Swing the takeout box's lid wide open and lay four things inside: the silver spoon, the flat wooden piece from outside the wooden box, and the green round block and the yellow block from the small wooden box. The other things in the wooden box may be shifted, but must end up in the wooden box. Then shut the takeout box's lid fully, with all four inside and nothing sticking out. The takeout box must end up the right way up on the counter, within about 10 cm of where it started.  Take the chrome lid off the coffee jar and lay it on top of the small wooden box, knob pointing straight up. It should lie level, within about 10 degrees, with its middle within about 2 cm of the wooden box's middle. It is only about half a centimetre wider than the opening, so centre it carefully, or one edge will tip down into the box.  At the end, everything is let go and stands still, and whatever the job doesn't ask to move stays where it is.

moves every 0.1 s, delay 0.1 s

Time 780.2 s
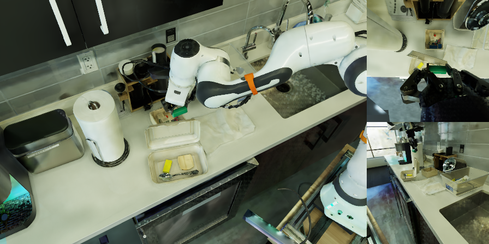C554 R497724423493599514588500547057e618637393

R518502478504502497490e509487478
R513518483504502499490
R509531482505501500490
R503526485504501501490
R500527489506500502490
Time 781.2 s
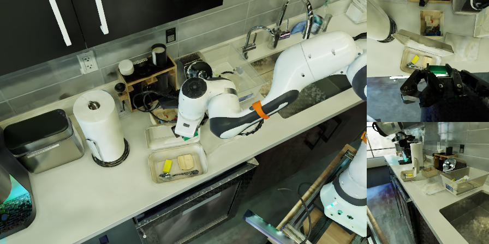C554 R506743409498598521589493545057e618634387

R489538489506499503490
R488531490505499503490
R487533490504499503490
R487535491505498503490
R487540490505498504490
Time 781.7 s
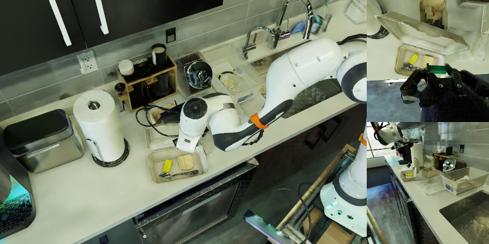C554 R507758406497597525589491544057e613638390

R487529491504498503490
R487531492504499503490
R486530495504499503490
R485530496504499504490
R485529496503498503490
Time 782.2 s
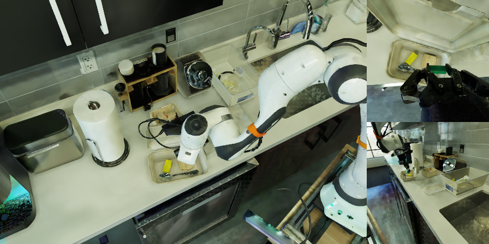C554 R508771404497596527589490544057e608643392

R484524497502498503490
R483519498502498503490
R482514499502499504490
R481508499503499504490
R481506499503498503490e488508495
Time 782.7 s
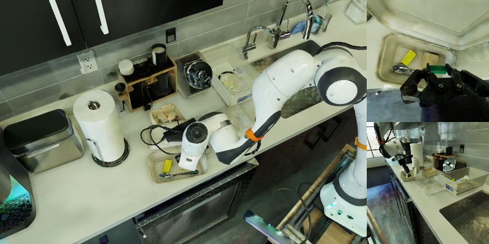C554 R509781404497596527589490544057e604647394

R481505498503498503490
R481506498503498503490
R482507497502498503490
R483508498502498503490
R483506499502498503490
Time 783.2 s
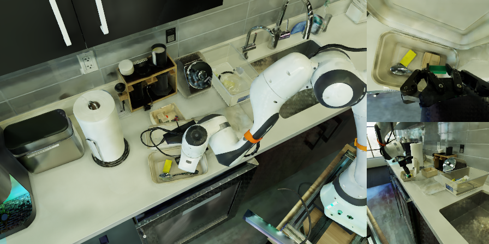C554 R508784404497596527589490544057e603649393

R482503499503498503490
R482501499503499503490
R482499498503499503490
R482499498503498503490
R483499498503498503490
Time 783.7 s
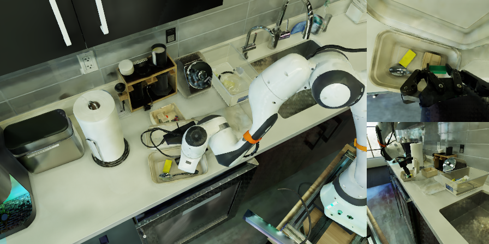C554 R508785404497596527590491544057e602650394

R486499498502498502490
R491500499
R495500501
R499500502
hold
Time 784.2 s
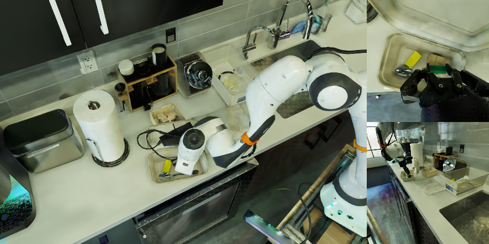C554 R504785403494596529589492545057e600651393

hold
hold
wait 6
R502499500500500500515
R502499500500500500515
R502499500500500500515
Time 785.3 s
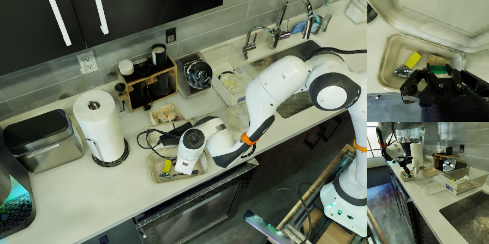C554 R504785403494596529589492545060e600651393

R502499500500500500508
R502488500
R502477500
R501459500
R503444500
